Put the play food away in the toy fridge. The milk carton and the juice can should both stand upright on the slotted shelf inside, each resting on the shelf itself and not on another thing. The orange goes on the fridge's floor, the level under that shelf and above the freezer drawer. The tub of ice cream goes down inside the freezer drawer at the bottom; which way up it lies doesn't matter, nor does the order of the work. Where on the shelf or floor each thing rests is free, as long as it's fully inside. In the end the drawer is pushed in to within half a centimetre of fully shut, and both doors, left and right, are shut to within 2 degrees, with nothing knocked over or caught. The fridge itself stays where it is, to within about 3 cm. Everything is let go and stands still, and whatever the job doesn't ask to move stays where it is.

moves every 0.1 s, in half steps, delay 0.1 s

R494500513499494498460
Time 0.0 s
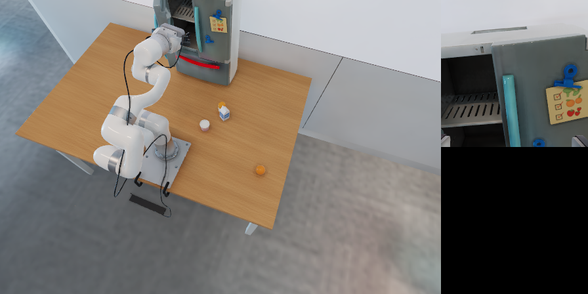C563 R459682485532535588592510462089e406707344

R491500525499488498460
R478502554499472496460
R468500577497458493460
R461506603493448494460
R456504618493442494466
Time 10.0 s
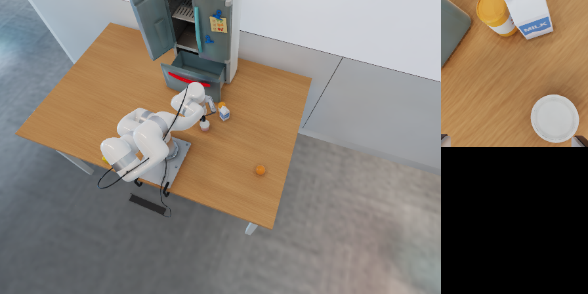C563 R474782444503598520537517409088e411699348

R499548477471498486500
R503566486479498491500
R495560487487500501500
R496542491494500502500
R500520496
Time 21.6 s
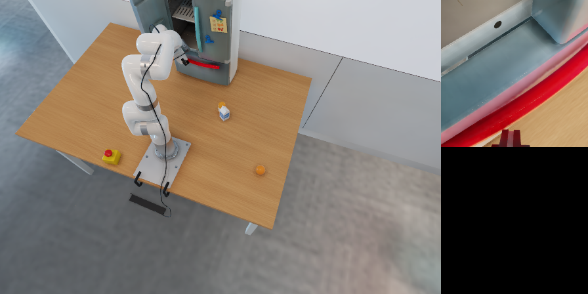C563 R452776531535592520550500413000e428672422

R504498500
R504498500
R504498500
R504498500
R504498500
R505492490501496497500
R503488480503494497500
R503478452504490494500
R504472428505486491500
R529476409503502492540
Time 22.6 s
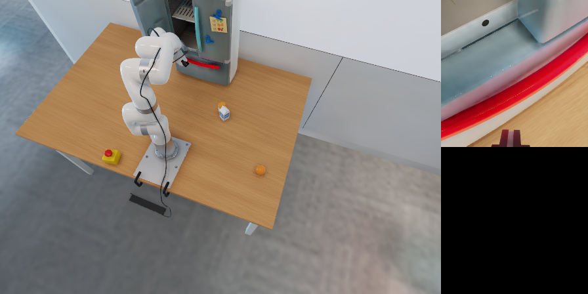C563 R452772523537589526557500418000e428671413

R557486398501518491540
R577498399501530491540
R585504400499540492540
R587508399497540493540
R585508400497538493536
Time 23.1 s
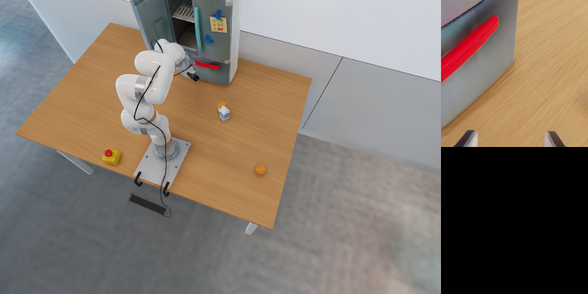C563 R472771497550585513532495405069e427671394

R584512396497538493520
R581514395499538492508
R579516394499538492500
R578518392497536493500
R575520391497534493500
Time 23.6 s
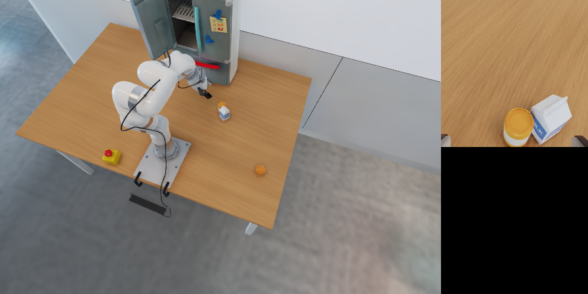C563 R494774469558581492497492400089e425672387

R573522390499536492500
R570524389499534492500
R570526387497532493500
R566528384497534493500e495494526
R564530385499532492500e503492535
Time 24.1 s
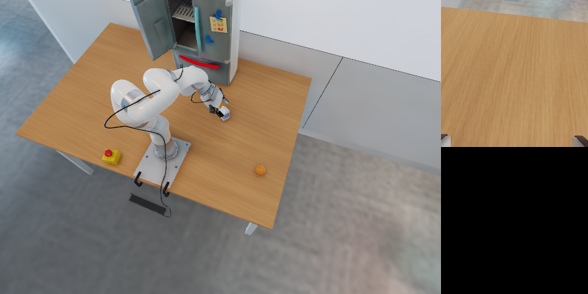C563 R513780440560575473466493406089e424672389

R563532385498530490500
R559534382497530493500
R557534383497530493500
R558534380496530491500
R552534387497526493500
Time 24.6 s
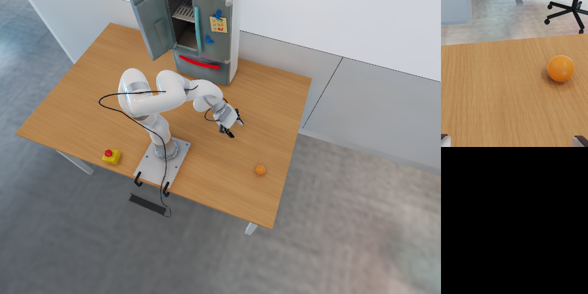C563 R530788411558569457443497418089e431671399

R546530394498524494500
R548534397498522494500
R552542398497520493500
R547546413497514497500
R543546429496506500500
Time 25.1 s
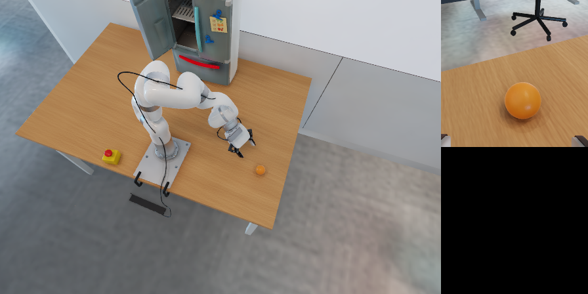C563 R542798387554565447429501429089e447674410

R533534453
R519524471
R510510487
R502502495
hold
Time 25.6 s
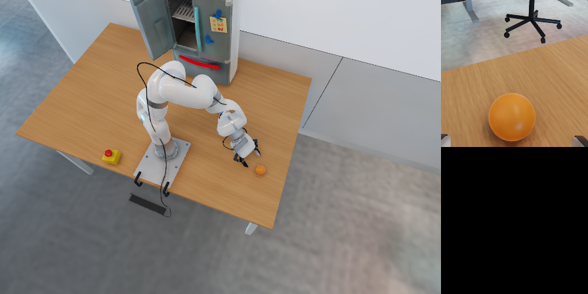C563 R547803380554564446429500430089e459679416

hold
R508504493499502498500
R516508485497502497500
R528516472491500495500
R537522464490500491500
R534524465491500493486
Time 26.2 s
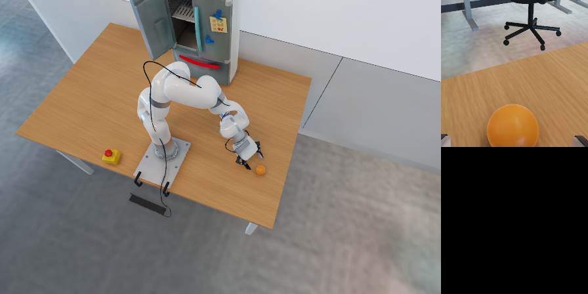C563 R553805375557559442428501431089e464682418

R530522471491500495486
R522518479494500496489
R516514485
R508508493497500499460
R503502497499500498460
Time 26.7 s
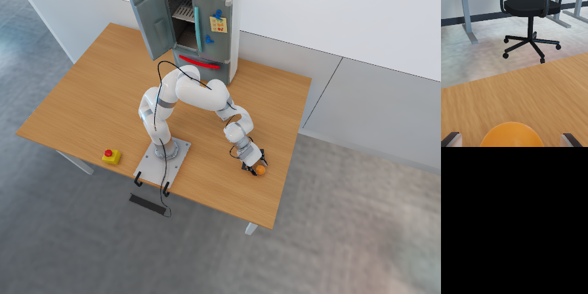C563 R558809370558554440428501431064e471687421

R500502500500498500460
R499500498501500502460
R498500501501502502460
R500500500500500500460
hold
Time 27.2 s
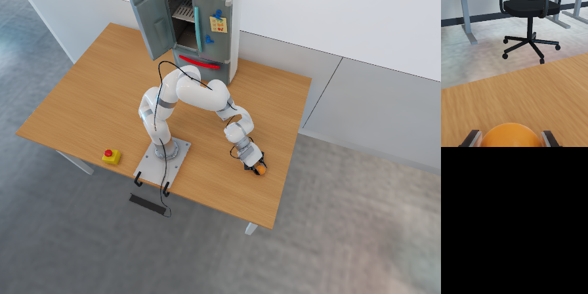C563 R558809370559555440428501430047e472688421

hold
hold
hold
R500486500
R500474500
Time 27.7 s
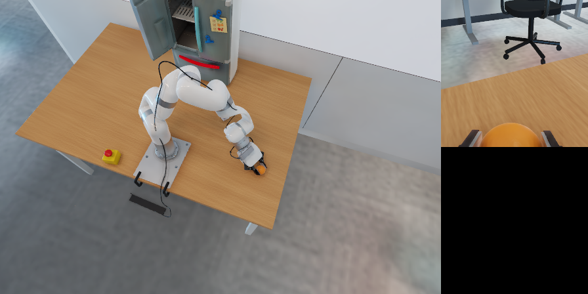C563 R558809370558555440429500430047e469686420

R494442507
R489420515499498498490
R471426541502490495490
R453442566503486497490
R431462593502480499490
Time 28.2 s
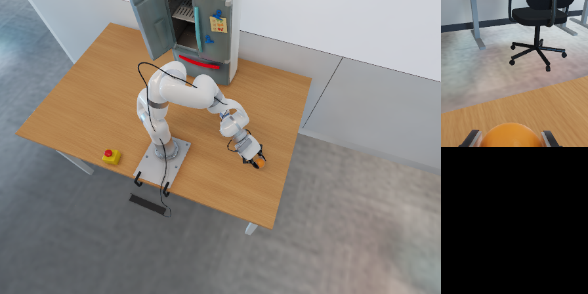C563 R552793378562554444433499425046e454677413

R422470608503476497490
R415476617504474499490
R417476616504474499490
R417474618504472499490
R418474620504470499490
